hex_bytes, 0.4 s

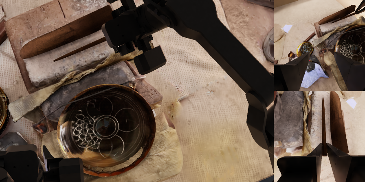R -42 828 372, -55 83 9, -41 -37 84, 7. L -195 774 119, -19 65 74, 98 15 12, 56. Camera 1193, 0 96 29, 100 0 0

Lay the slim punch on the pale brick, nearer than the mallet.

8077E18787FB81B823FFF8008008008008008005A0
